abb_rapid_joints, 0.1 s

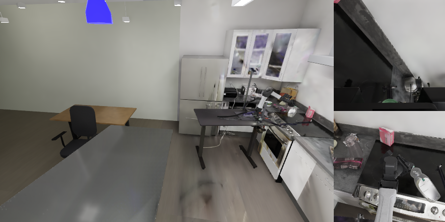R joints 8 101 73 6 28 -54, 509 -43 265, 88 -35 -33, 11 -51 86, 26. Camera -1132 -2548 1230, -13 90 -42, 99 14 0
MoveAbsJ [7.9,101.3,73.4,6.2,28.2,-54.4], vmax, fine, tool0;
g_MoveTo 26.4;

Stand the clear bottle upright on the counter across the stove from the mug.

MoveAbsJ [1.7,88.6,70.5,-0.8,22.0,-51.0], vmax, fine, tool0;
g_MoveTo 0.0;
